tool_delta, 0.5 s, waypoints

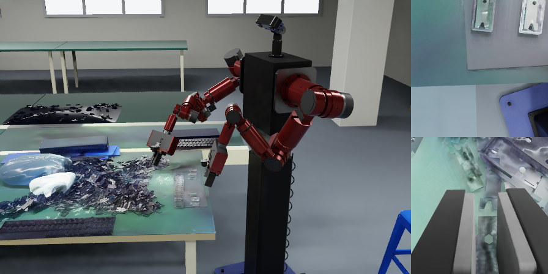R -243 809 1860, -37 82 -43, -75 0 66, 8. L 12 737 1536, -34 94 -1, -3 0 100, 70. Camera 855, 0 34 94, 100 0 0

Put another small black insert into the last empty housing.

R513491478500501500498 L500500500500500500501
